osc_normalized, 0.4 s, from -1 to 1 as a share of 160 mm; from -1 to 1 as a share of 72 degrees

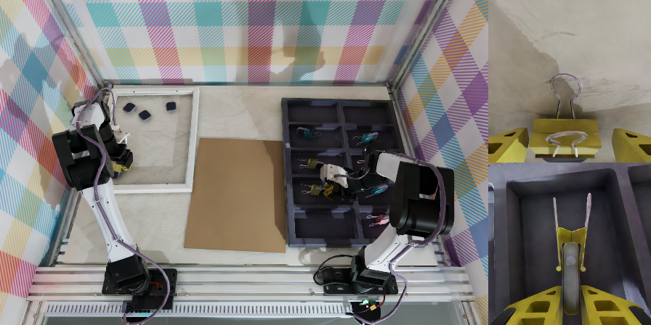R 269 -246 40, 11 63 -77, 99 -15 1, 10. L 376 447 19, -20 2 -98, -20 -98 2, 58. Camera -167 10 960, 51 0 -86, 0 -100 -1

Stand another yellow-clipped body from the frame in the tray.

[-0.006, 0.001, -0.001, 0.000, 0.000, 0.000, 0.99, 0.003, -0.002, 0.000, 0.003, -0.001, 0.001, -0.24]
